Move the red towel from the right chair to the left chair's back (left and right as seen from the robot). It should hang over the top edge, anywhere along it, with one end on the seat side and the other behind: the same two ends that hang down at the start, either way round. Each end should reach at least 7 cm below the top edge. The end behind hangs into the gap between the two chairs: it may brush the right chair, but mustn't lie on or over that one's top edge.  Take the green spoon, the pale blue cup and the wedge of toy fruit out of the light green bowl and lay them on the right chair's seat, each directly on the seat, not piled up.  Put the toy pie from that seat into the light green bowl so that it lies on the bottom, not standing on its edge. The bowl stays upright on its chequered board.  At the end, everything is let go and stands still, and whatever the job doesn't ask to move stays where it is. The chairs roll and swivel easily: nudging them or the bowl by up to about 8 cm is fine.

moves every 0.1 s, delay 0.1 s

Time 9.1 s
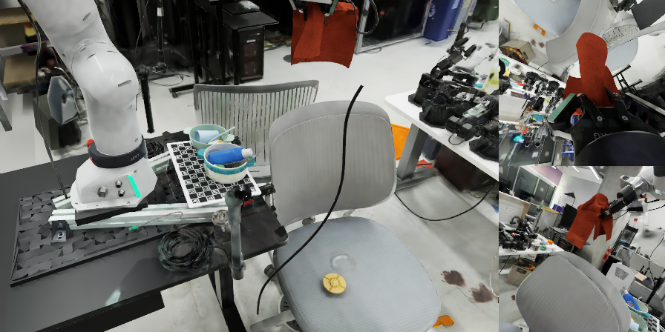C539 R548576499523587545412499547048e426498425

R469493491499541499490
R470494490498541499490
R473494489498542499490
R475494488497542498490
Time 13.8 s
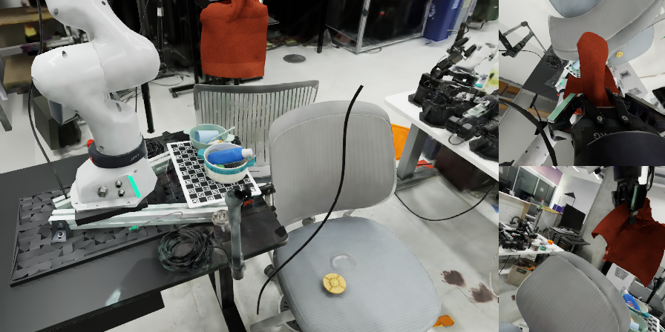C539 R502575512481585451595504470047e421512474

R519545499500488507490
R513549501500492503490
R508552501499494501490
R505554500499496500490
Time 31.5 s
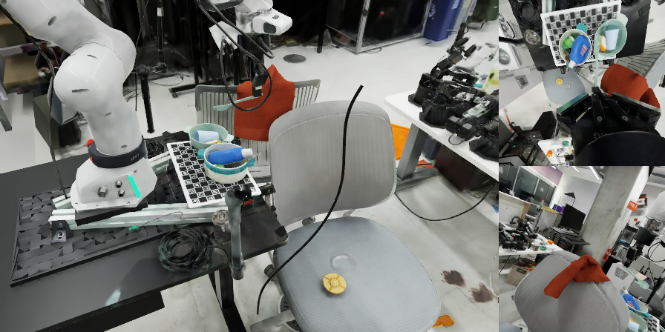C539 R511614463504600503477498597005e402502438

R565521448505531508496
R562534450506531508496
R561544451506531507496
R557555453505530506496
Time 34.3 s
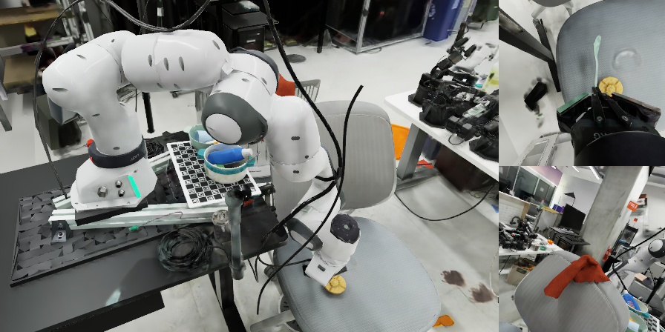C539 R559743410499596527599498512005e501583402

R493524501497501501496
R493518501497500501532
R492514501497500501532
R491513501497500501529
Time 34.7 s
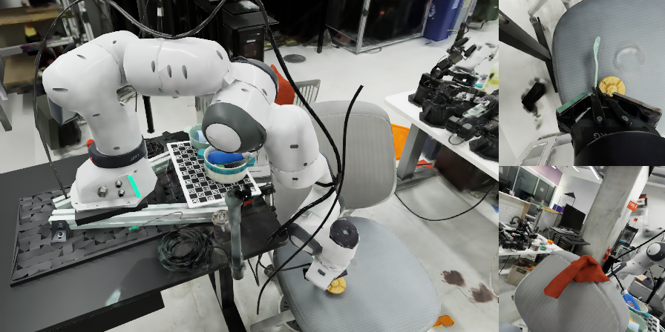C539 R560747410500596527599497512017e501588403

R489513501497500502519
R490512501497500502509
R494509500
R497505500
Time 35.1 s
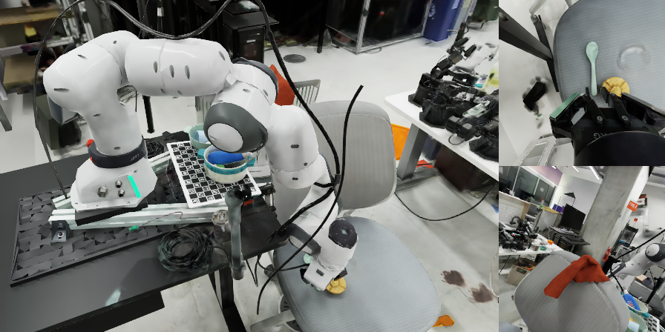C539 R558749411498597525599499512036e502589404

R498503499
R498502498
R498502498
R498502498
R498502498
R498502498
R498502498
R498502498
R498502498
R498502498
R498502498
R498502498
R498502498
R498486498
R498470498
R497443499500498500520
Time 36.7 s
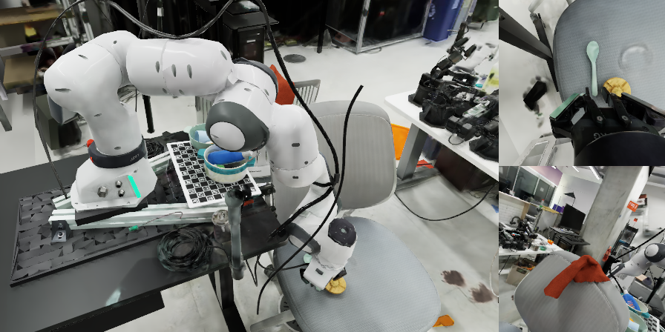C539 R558749411498597524599499512036e502588406

R495419501500494500520
R492400504499487501517
R487390507499481502507
R480388509498476503500
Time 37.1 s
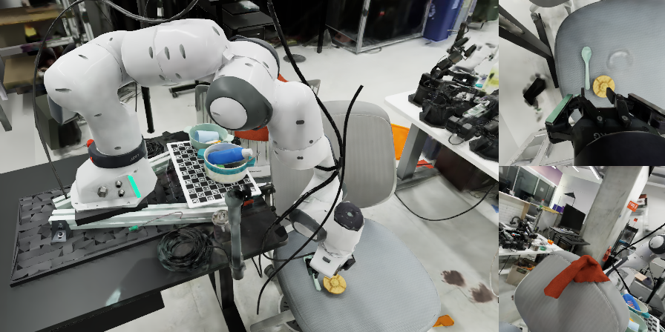C539 R562733410500598522599496517056e502574406

R475389508498473504500
R472391507497473504500
R471393505497473504500
R470395506497472504500
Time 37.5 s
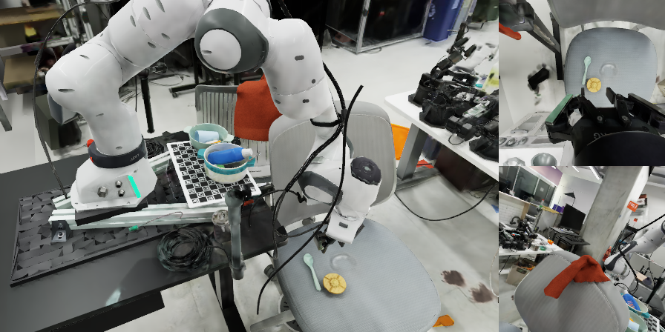C539 R563704412495598519592497539056e497549411

R470397507497472503500
R468399511496472503500e445423525
R465401514496471503500e441428526
R461405521496471502500
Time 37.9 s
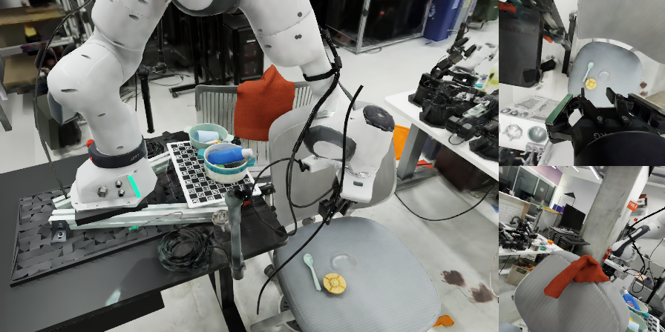C539 R560676415490599514580499561056e486528417

R457408527496471502500
R452414532496471502500
R448418535495471502500
R444424540495471502500
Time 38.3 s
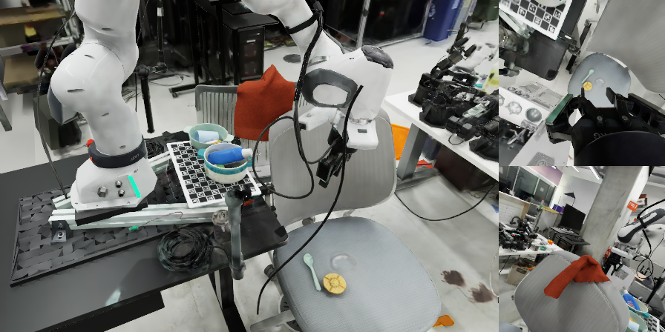C539 R553648427487599507558502581056e468511425

R442429543495472501500
R437438544495471501500
R432445543494471500500
R426456542494470500500
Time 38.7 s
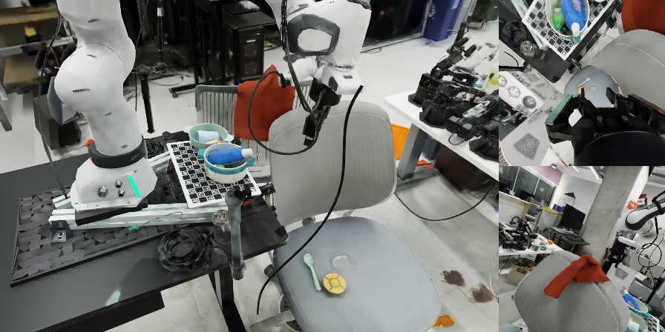C539 R542632442486599501538504592056e452503430

R421465540493470500500
R417477536493470500500
R415487533493471500500
R414498529493472499500
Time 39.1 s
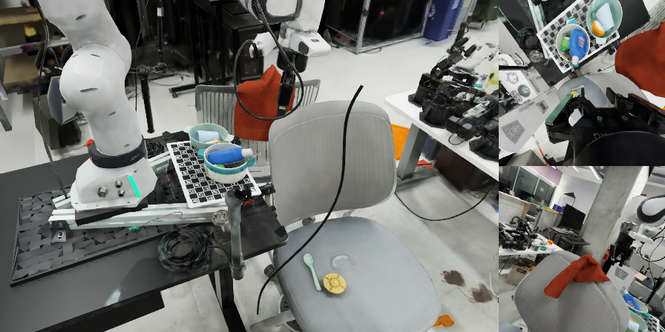C539 R522623460486599494511508599056e433499433

R414505527494473499500
R415509527495473499500
R418511526496474498500
R425511524496475498500
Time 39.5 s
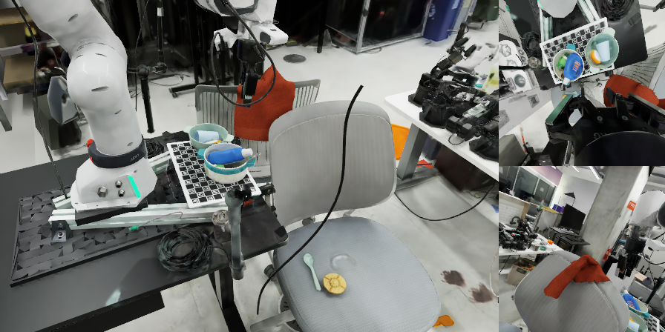C539 R497625473488598486485512598056e417498433

R432511522496476497500
R446509515497480497500
R459508510498484497500
R477505500498490498500
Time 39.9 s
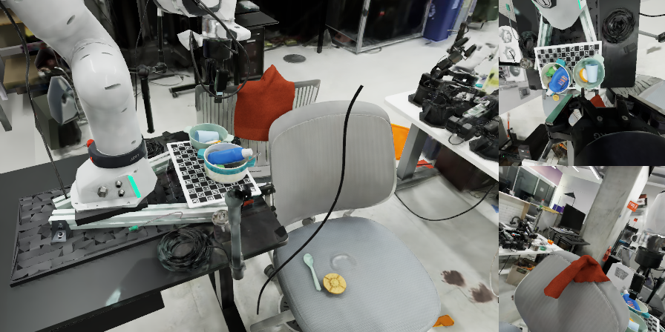C539 R476628484492598481463515592056e408499430

R491502494499495498500
R499501491499497498500
R501500490
R501500490
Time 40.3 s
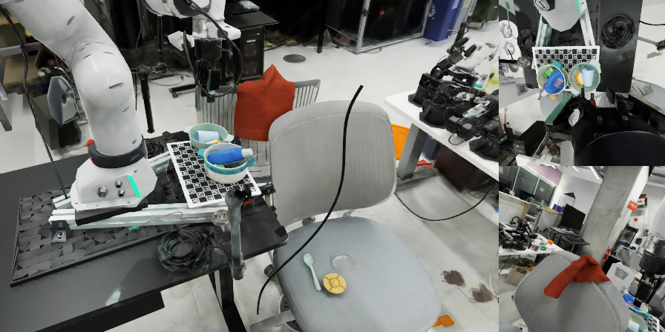C539 R472629486494598480459516590056e406500428

R501500490
R502500491
R502499493
R502499495
R502499497
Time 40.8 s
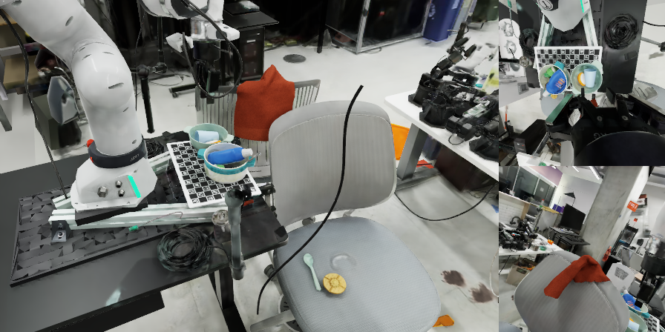C539 R472629484495598479458517589056e404500428

hold
hold
hold
hold
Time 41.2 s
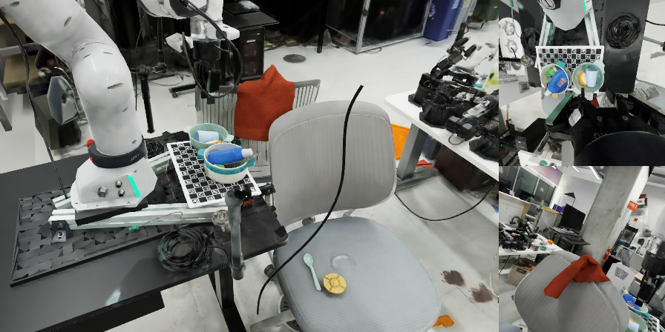C539 R472629483496598479457517589056e402501428

R500501502
R500501502
R500501502
R500501502
R500501502
R500501502
R500500502
R500500502
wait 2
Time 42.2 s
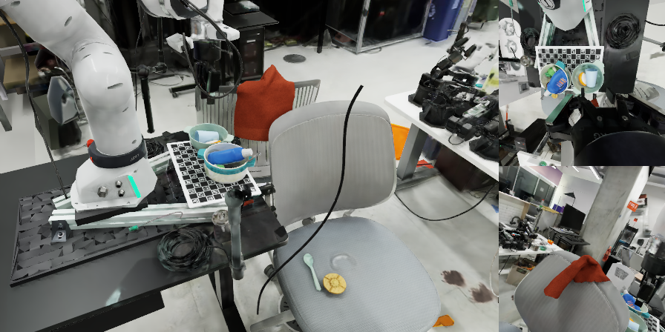C539 R472629483496598479457517589056e403501428

hold
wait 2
R499514497
R498528494500502500500
R496544490
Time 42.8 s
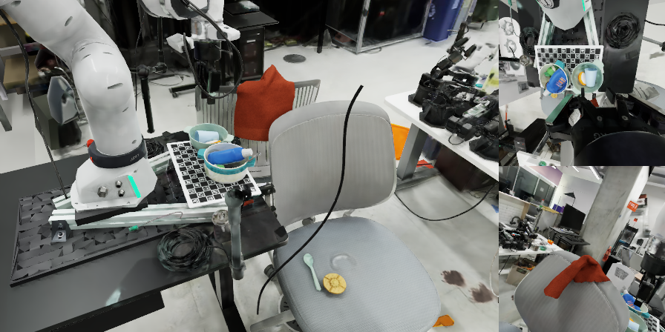C539 R473630483496598480457517589056e404500429

R494555487
R494554487
R494550488498502500500
R496541490
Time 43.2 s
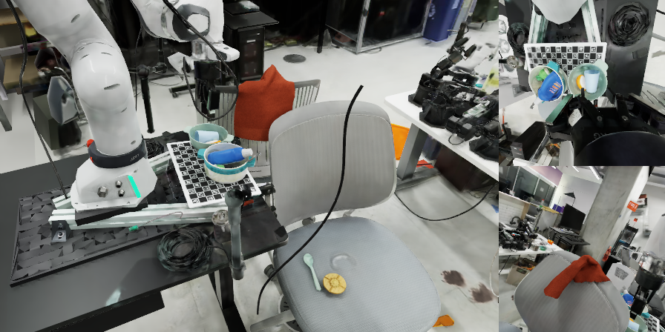C539 R472644481495598480459516590056e413499435

R497534492
R497530493
R497528492
R497521494
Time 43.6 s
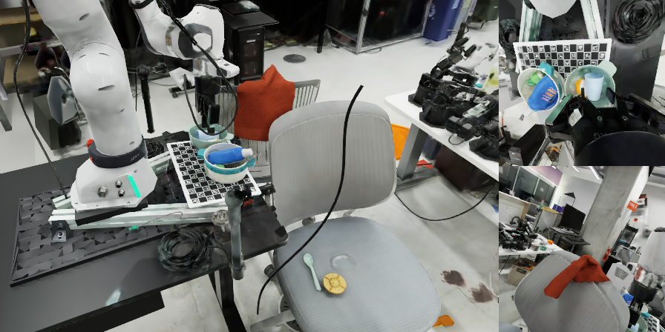C539 R471654479495598480460516590056e425499440

R496514495
R497507497499500499460
R498503498499500499460
R499501498499499498460
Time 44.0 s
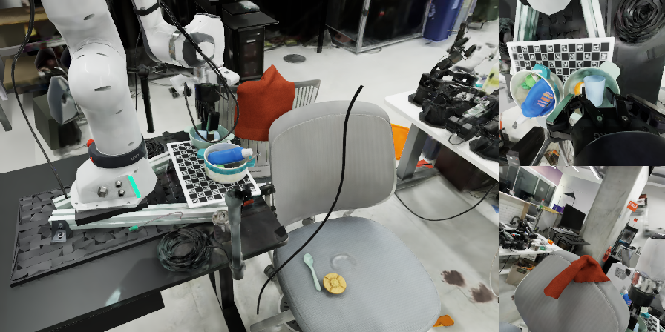C539 R470658478493598480460516590048e432499442

R500500498499499498460
R500500498499499499460
R499500498500500499460
R499500498
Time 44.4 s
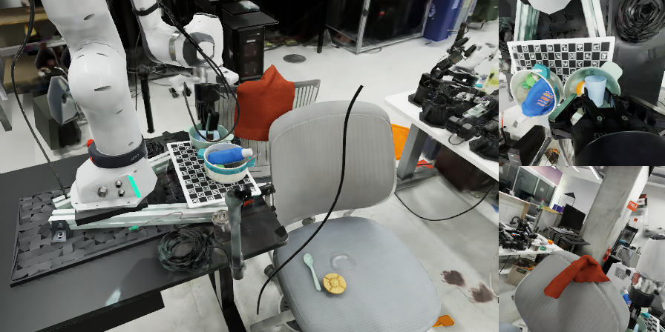C539 R470658478495598479459517590042e432499442

R499500498
R499500498
R499500498
R500489500
R500479502
R501467504
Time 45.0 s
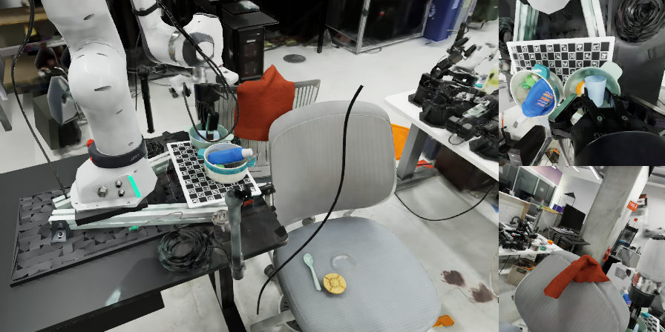C539 R470658478495598480460517590042e430499441

R502458506
R505451507
R506448507
R507443507
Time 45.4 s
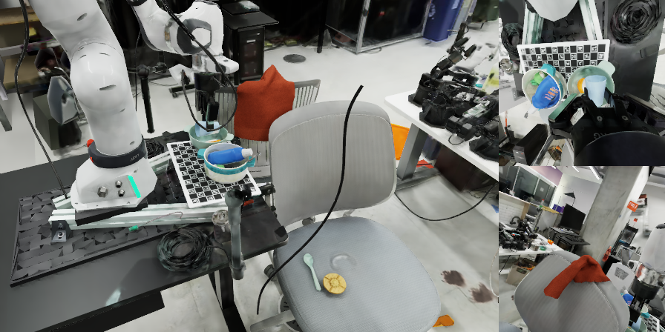C539 R471649480496598479461518590042e420499438

R508439507
R507443507
R505449507502498503490
R500465506502498503490
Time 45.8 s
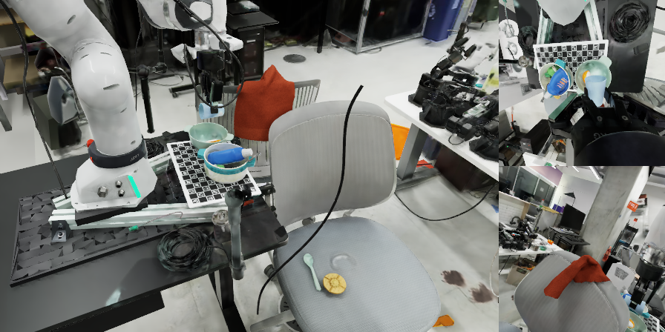C539 R476634481498597478462520590042e407500432

R496479506502498504490
R493489505502498504490
R491494505502498505490
R492494505502499505490
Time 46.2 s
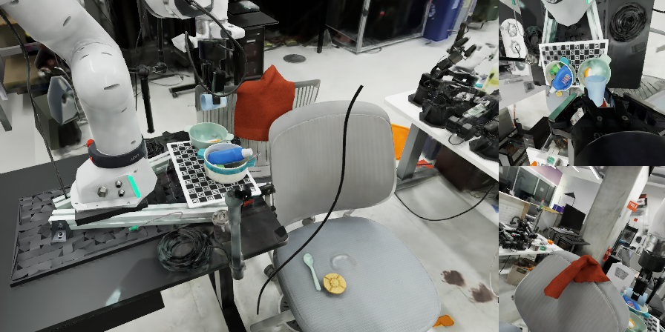C539 R477628481499597478461520590042e403501429

R492494505502499505490
R494494505501499503490
R497495503
R498497502
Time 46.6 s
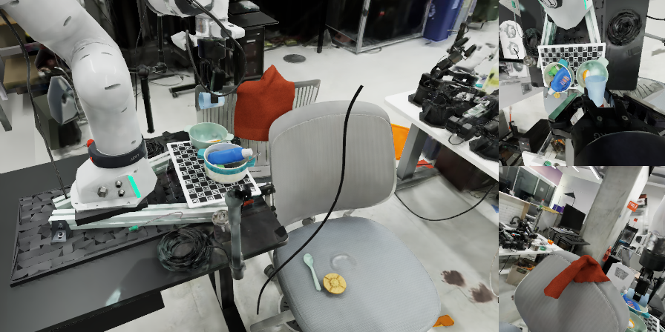C539 R476627482495598479460518590042e403500429

hold
hold
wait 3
R513499491501501500490
R526496483
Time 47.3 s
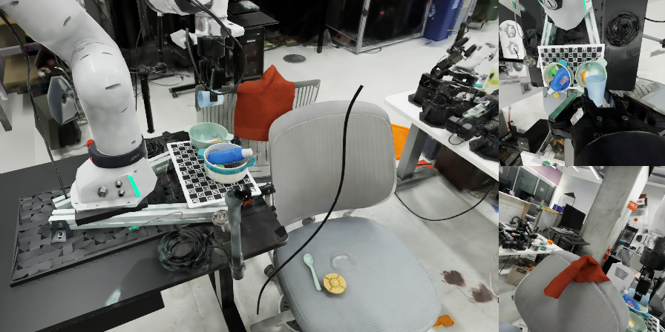C539 R475627482495598479460517590042e403501428

R549492470502503499490
R567489459502504498490
R579487454502505498490
R583489453502505498490
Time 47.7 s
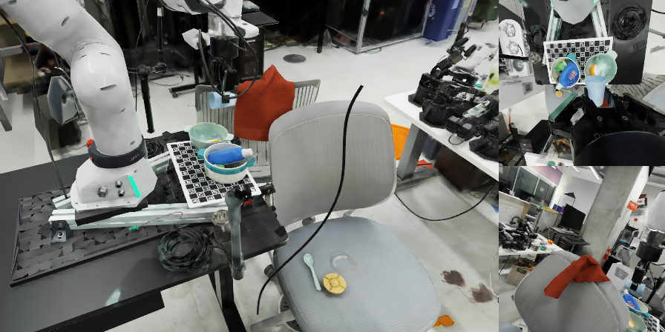C539 R487623474494598482463515592042e405500429

R584494454502504498490
R585499456502504499490
R586509456502504499490
R587516457502504499490
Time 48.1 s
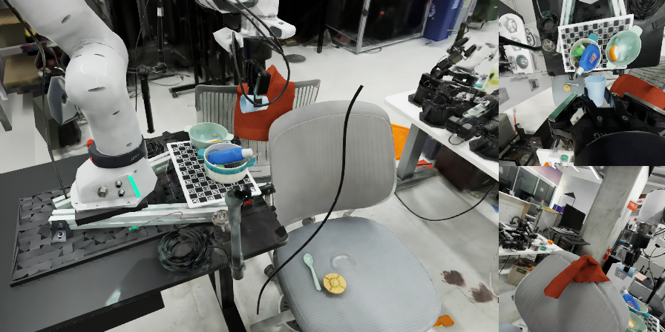C539 R510618459496599486469512594042e415499431

R587527457502504500490
R586535458503504500490
R584545460503504500490
R583553461502504500490
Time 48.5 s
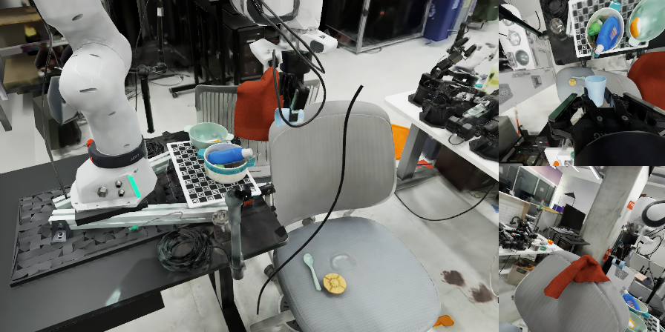C539 R535623444496600491475508597042e437500431

R579562464502504499490
R577568466502504499490
R572575470502504499490
R569580473502504499490
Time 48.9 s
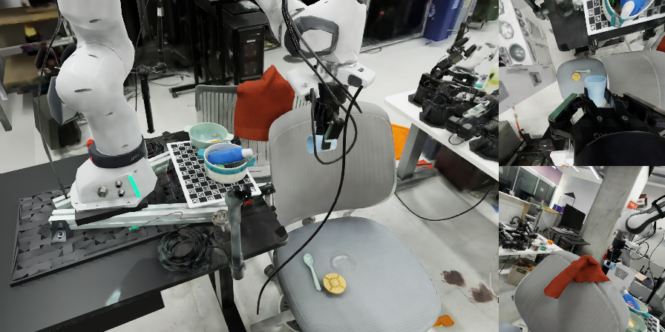C539 R553636434496600494480505598042e458506429

R563586479502504499490
R558591483503504498490
R551596490503504498490
R545599496504505498490
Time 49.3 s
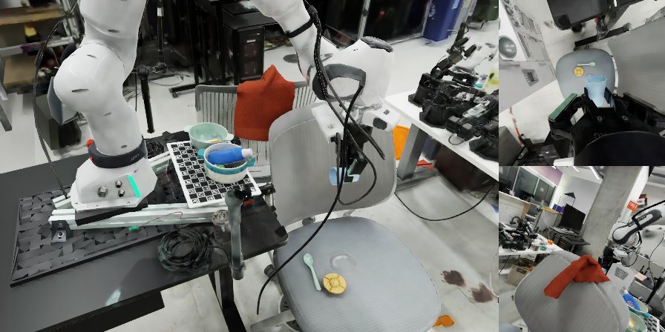C539 R569658428497600497486503599042e479520426

R537602503504505498490
R532603508504506498490
R527604512504506497490
R524604514504507497490
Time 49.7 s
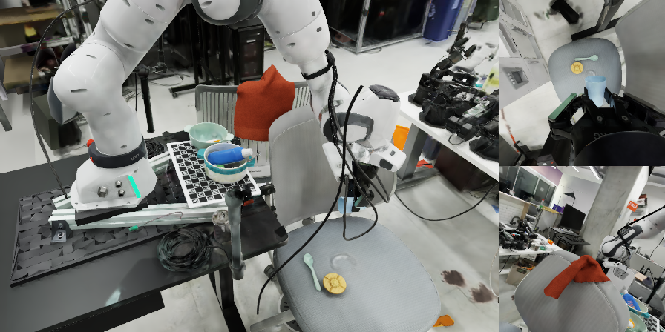C539 R577684427497600500489500599042e495539425

R522604516504508497490
R522605517504508497490
R520603516504507497490
R518603514503506497490
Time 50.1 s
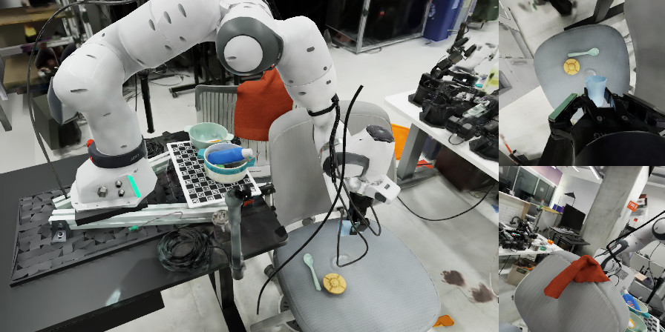C539 R581711430498600503494497600042e503562425

R514592511503505497490e503597508
R512581508502504497490
R510564506501503497490
R508551503
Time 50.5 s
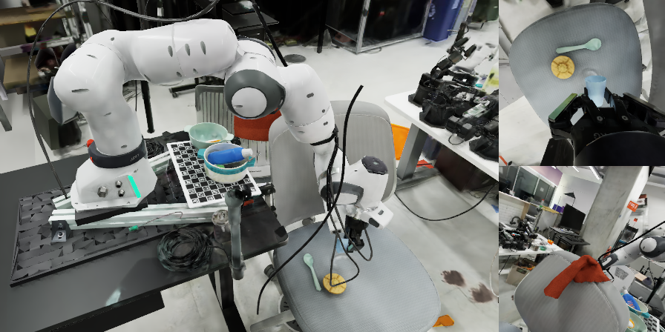C539 R583734433498600506498494600042e505585426

R505543502
R502539501
R500531500
R498524500
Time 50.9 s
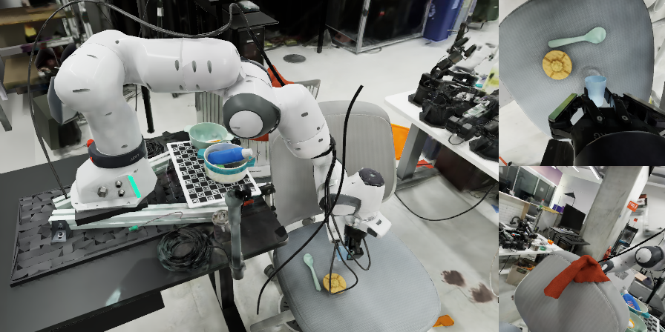C539 R585744433500600506498494600042e504597427

R497518500500500500524
R496514501500500501524
R494512501500500501524
R493512501500501501516
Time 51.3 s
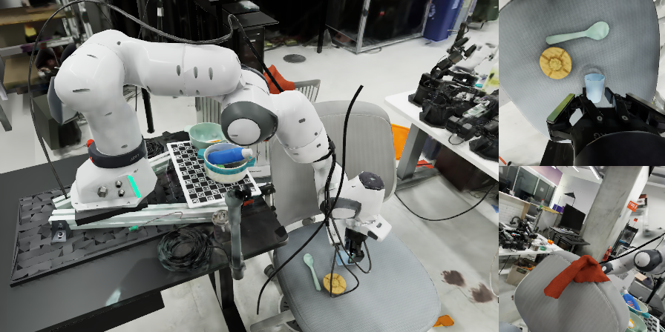C539 R587746433501600506498494600055e503602427

R493511501500501500506
R495508500
R498504499
hold
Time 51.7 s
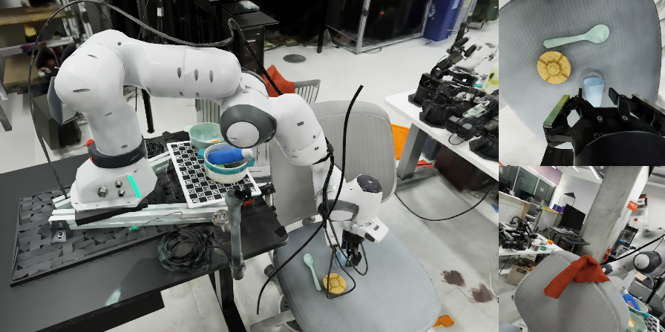C539 R584749433499600506498494600066e502603427

R503499499
R502498500
hold
hold
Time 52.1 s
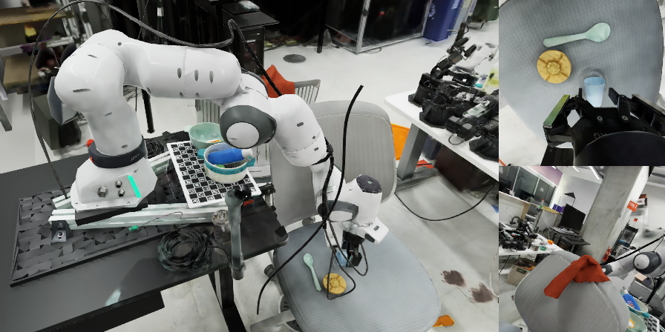C539 R585749433501600506499494600066e502604427

hold
hold
R498500500
R498500500
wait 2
R499483500
R500467500
R497441499499499501479
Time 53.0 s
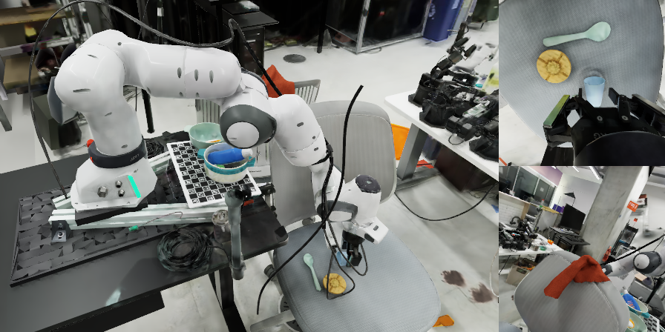C539 R585749433502600506499494600066e503602427

R494419497499498502479
R487404493498495503482
R479397490497493504493
R472396488496491505500
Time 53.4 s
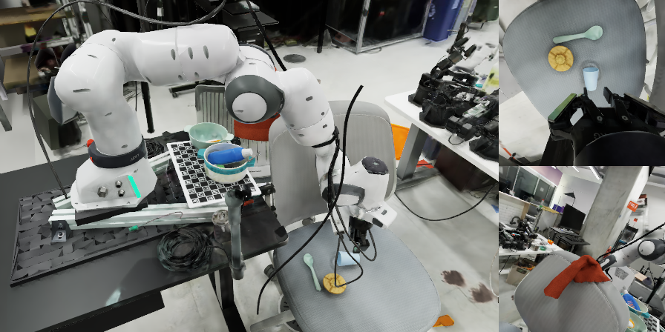C539 R589730433503600505497495600045e505584427

R468398488495490505500
R466400488495489505500
R466401489495489505500
R465402491495488505500
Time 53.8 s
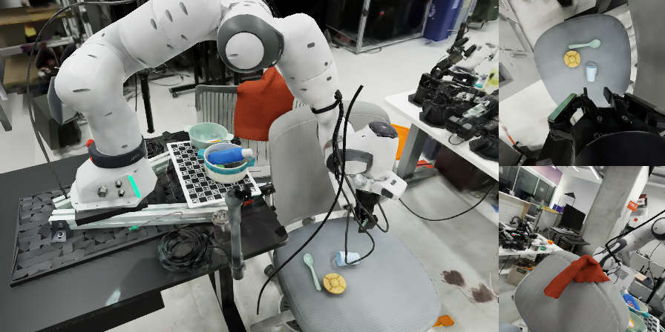C539 R586702429502600501491499600045e502556427

R465402492495488504500
R461404497495488504500
R457406501494487504500
R451410507494487504500
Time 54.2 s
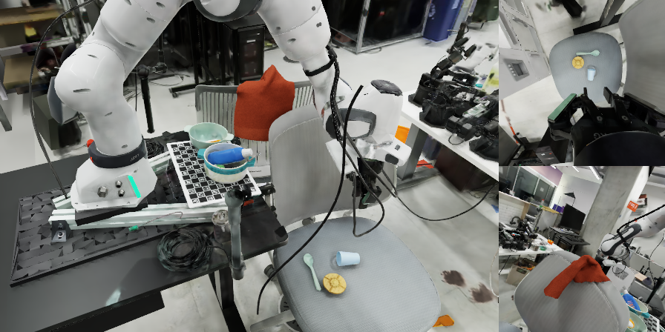C539 R580675427501600498483502599045e491534427

R446413511494487503500
R441418517494487503500
R437421520494487502500
R432427525494488502500
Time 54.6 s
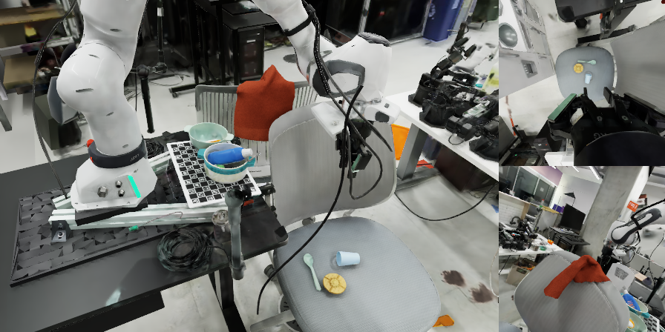C539 R565649433499600493473506596045e472514430

R429432528494488502500
R426439531494488501500
R425445532493489501500
R422454532493489500500
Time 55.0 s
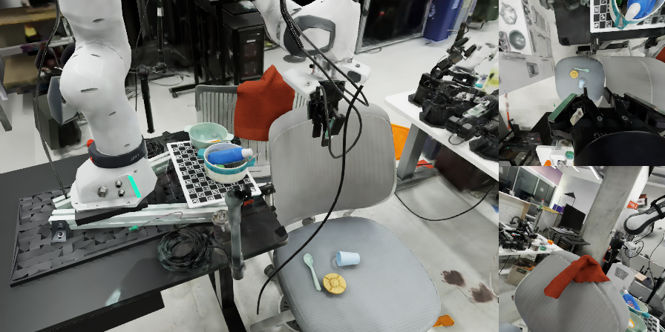C539 R548634442497600491464508593045e453503431

R421460533492490500500
R420470533492490499500
R419478533493490499500
R420488533493490498500
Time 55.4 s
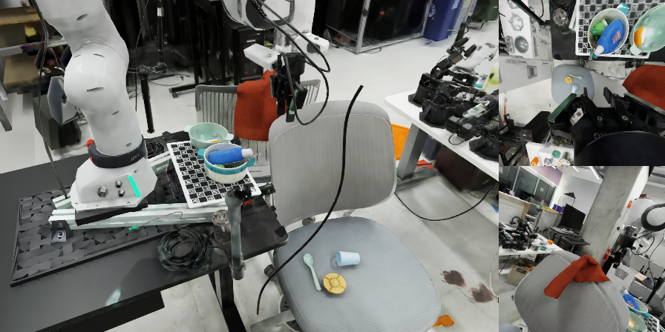C539 R525625455497599485455512588045e431498432

R421495534494491499500
R422501535494491499500e445505485
R424505535495491499500e454506484
R429506534495492498500
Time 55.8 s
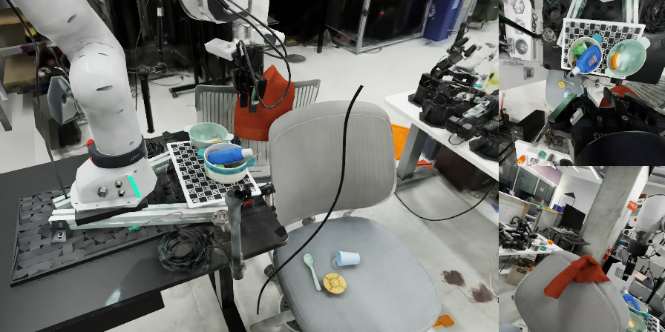C539 R500626467498598480447515583045e415498429

R434506532495492498500
R448503526496493498500
R460500521496494498500
R478496513497497499500
